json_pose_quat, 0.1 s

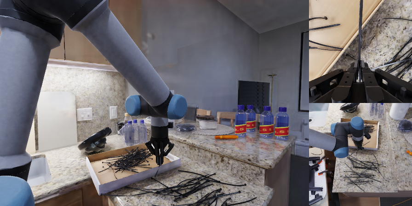R 498 155 92, -1 0 -100, 48 -88 0, 4. Camera 43 -302 384, 68 73 -7, 73 -68 -2
{"arm": {"position": [0.498, 0.155, 0.092], "rotation": [0.001, -0.968, -0.250, 0.004], "gripper": 0.004}}

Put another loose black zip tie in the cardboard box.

{"arm": {"position": [0.498, 0.158, 0.093], "rotation": [0.001, -0.969, -0.248, 0.003], "gripper": 0.000}}
